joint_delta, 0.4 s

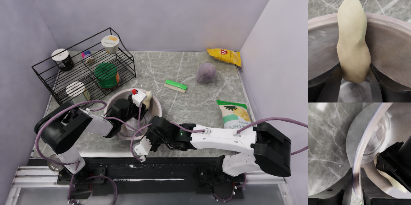R joints 66 81 44 -13 -2 -71, 168 12 101, 24 61 -76, 59 53 61, 15. L joints -38 100 29 50 3 1, 323 42 64, 71 -62 -35, -66 -75 0, 45. Camera -123 8 861, 51 -2 -86, -1 -100 2

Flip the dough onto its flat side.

R500500500500500500492 L499497499488495497515
